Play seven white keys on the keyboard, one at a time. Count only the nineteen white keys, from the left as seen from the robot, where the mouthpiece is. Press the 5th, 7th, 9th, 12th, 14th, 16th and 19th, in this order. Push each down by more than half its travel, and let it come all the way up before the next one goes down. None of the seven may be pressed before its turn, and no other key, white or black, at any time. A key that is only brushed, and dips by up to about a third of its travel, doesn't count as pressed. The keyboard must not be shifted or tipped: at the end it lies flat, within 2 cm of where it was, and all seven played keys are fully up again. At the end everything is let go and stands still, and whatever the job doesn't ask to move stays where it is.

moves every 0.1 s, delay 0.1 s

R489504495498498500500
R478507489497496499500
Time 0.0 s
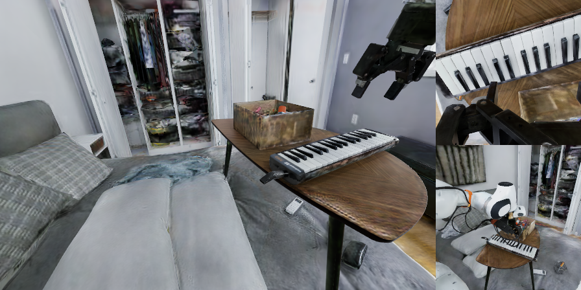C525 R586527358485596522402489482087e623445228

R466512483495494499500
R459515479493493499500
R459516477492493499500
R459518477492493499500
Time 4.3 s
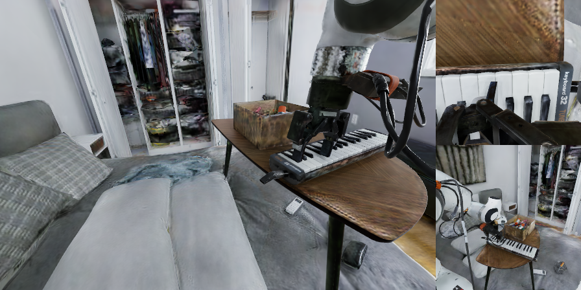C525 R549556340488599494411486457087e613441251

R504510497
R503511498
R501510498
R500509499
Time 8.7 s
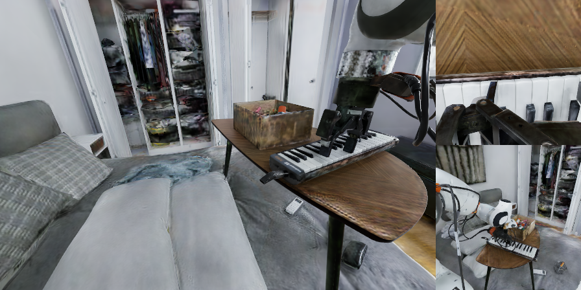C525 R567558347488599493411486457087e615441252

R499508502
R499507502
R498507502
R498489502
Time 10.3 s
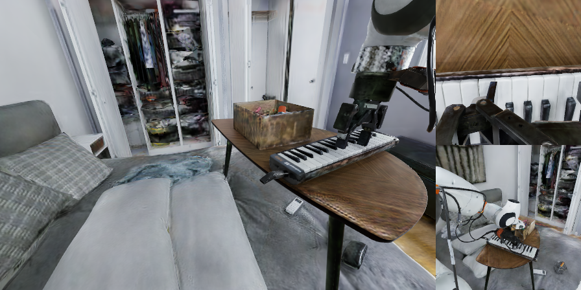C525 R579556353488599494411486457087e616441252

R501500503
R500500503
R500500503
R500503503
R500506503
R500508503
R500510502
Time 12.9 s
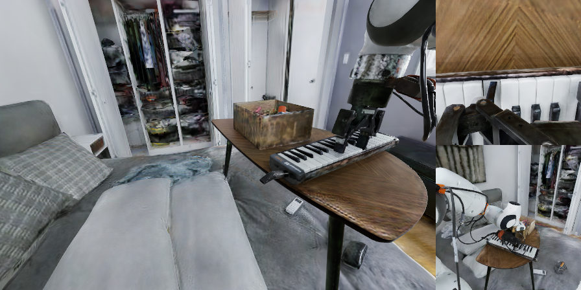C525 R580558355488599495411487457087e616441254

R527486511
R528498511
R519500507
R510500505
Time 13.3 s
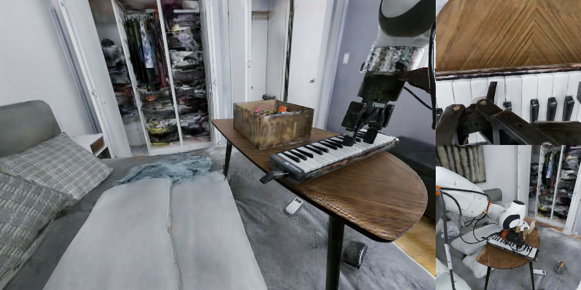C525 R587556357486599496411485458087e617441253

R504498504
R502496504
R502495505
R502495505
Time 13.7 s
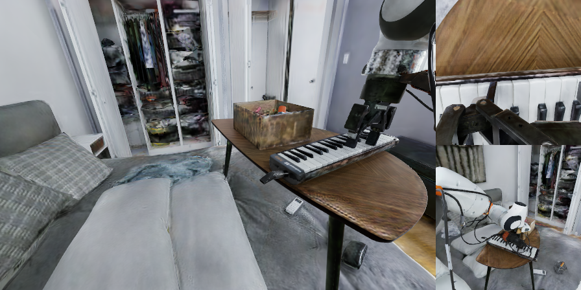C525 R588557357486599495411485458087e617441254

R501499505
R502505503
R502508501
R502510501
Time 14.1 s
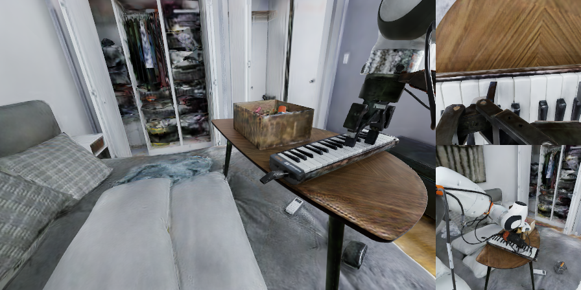C525 R588557358486599495411485458087e617441255

R501508502
R501508502
R501507503
R501506504
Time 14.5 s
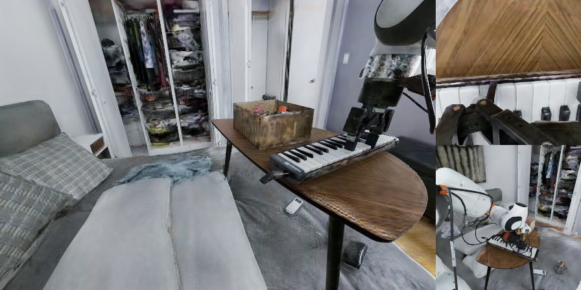C525 R588559357487599493411485458087e616441256

R501490503
R500474503
R512473508
R524476511
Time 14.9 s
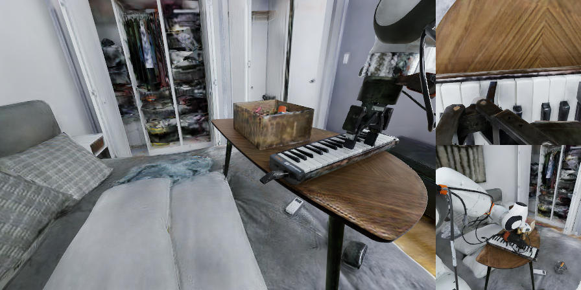C525 R588556359487599494411486457087e616441256

R529491510
R528505508
R519508503
R510508502
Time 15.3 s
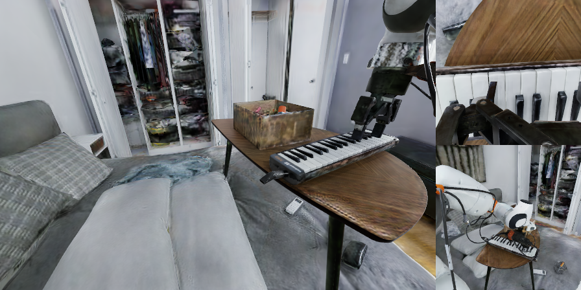C525 R595554362487599495411486458087e617441256

R504505502
R502502502
R502501503
R502500503
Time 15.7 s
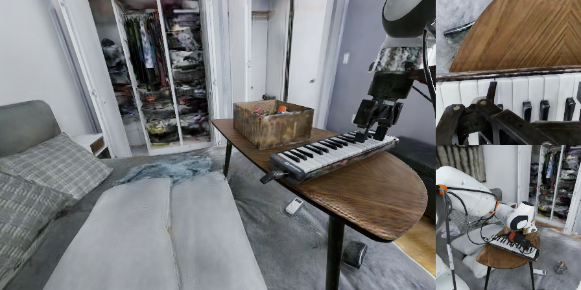C525 R596556361487599493411485458087e616441257

R502504503
R501509502
R501511502
R500512501
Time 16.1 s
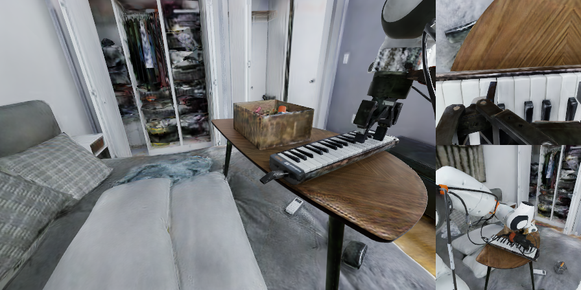C525 R597557362488599494411486457087e616441258

R500511500
R500510499
R499509499
R499508498
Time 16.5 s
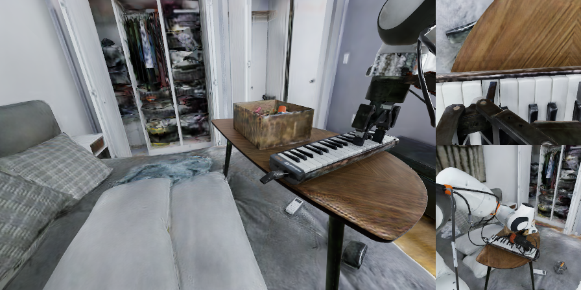C525 R597559363488599493411486457087e616441260

R499491498
R499474497
R512473504
R526476508
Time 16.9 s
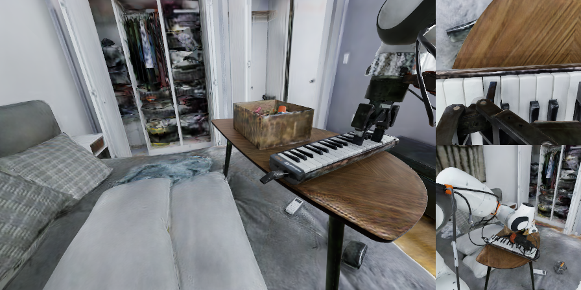C525 R597557364488599494411487457087e616441260

R533484508
R534498507
R530510507
R519512504
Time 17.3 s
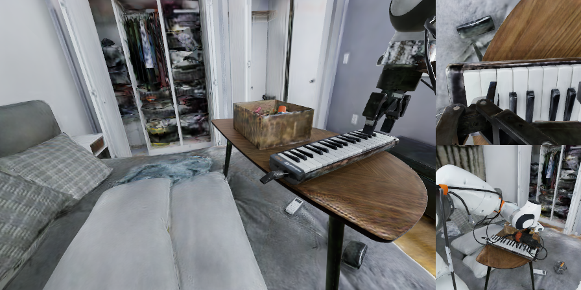C525 R607553367487599496410487457087e617441260

R509510503
R502505502
R499502502
hold
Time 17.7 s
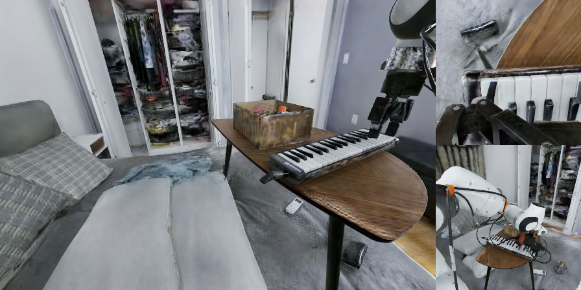C525 R610556368488599494411487457087e617441263

hold
R498504499
R498508499
R498511499
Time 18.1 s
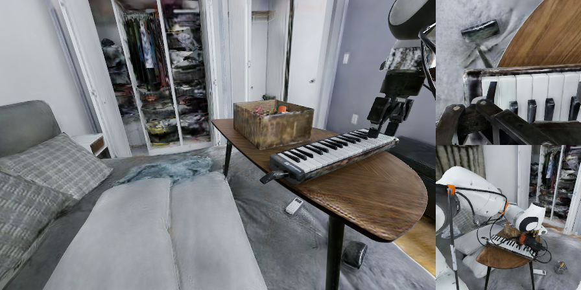C525 R610556368488599494411487457087e616441263

R498512499
R498512499
R497510499
R497509498
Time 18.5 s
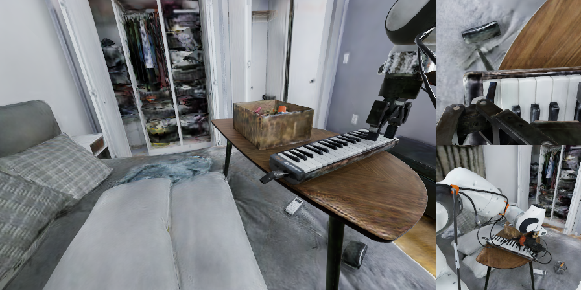C525 R610558369489599493411487457087e616442265

R497509498
R496491498
R496474497
R497456495
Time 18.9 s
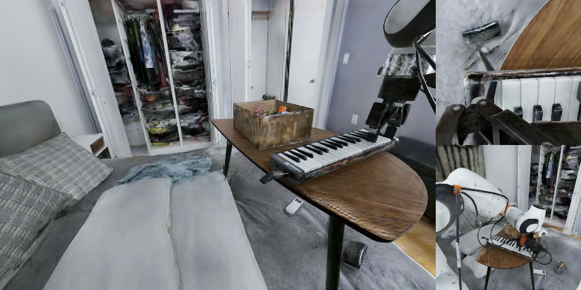C525 R610559369489599493411487457087e616442265

R498441491
R501435485
R505435480
R508446477
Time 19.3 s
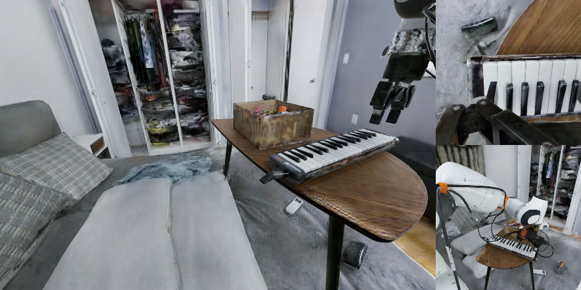C525 R610545369487599494412486455087e617441260

R508457476
R506474481499503498500
R504486485499503498500
R502495489499503498500
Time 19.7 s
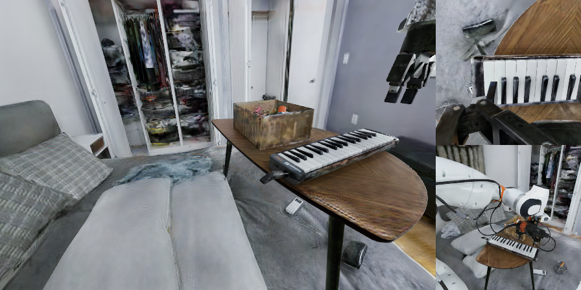C525 R611532366486599495412485455087e619441252

R502499491498503498500
R502500491498503498500
R502500491498503498500
R501499492
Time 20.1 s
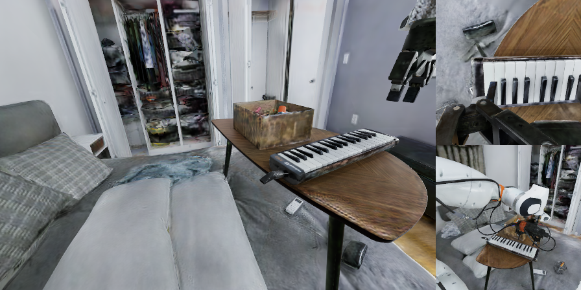C525 R612532365487599494411486456087e620441251

R500499494
R500499495
R500499497
R500500497
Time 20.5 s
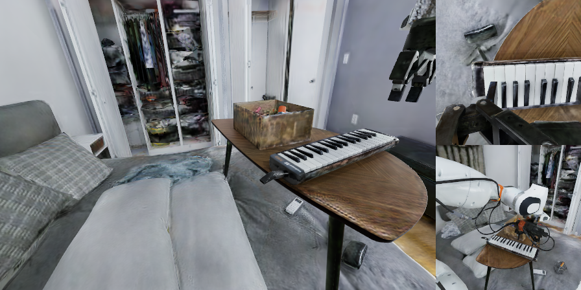C525 R612531364488599494411486457087e620441250

hold
hold
hold
hold
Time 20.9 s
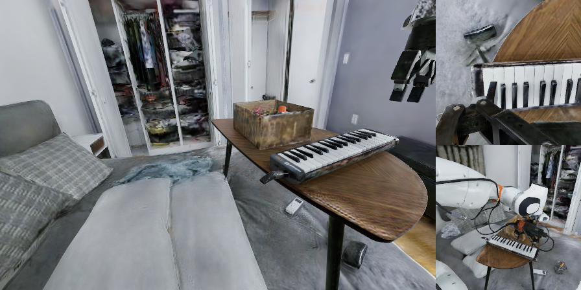C525 R612531363488599494411486457087e620441249

hold
hold
hold
hold
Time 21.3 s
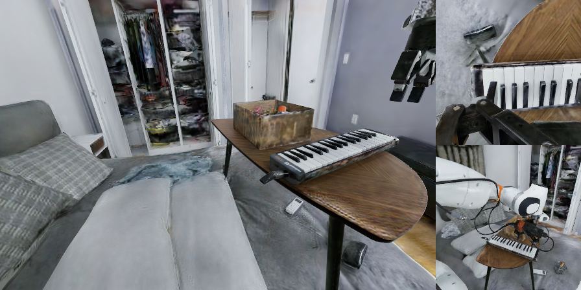C525 R612531363488599494411486457087e620441249

hold
hold
hold
hold
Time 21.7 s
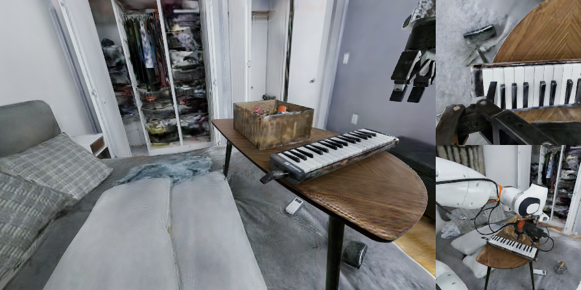C525 R612531363488599494411486457087e620441249

hold
hold
hold
hold
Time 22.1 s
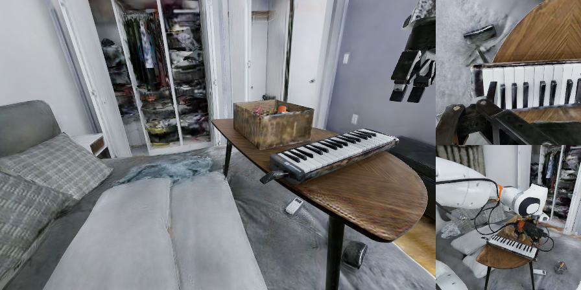C525 R612531363488599494411486457087e620441249

done
